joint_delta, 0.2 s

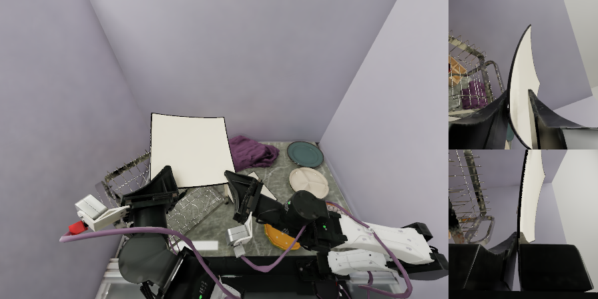R joints 79 71 77 3 14 -93, 141 72 501, 40 90 16, -7 -14 99, 5. L joints 65 32 104 -58 46 -73, 121 224 555, 94 31 17, 0 -49 87, 26. Camera -101 72 880, 67 2 -74, 0 -100 -3

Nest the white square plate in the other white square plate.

R500491509536497499495 L493502496469491520501
